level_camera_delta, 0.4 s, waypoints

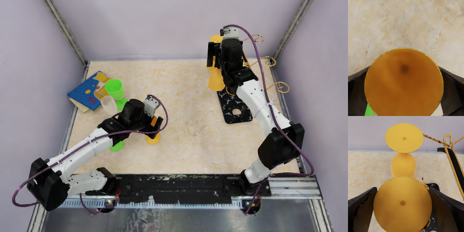R 181 639 645, 2 29 96, 100 -4 -1, 75. L -126 816 414, 45 68 58, 79 1 -62, 86. Camera 954, -3 87 48, 100 3 0

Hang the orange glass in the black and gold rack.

R501484476506499504489 L500500500500500500501
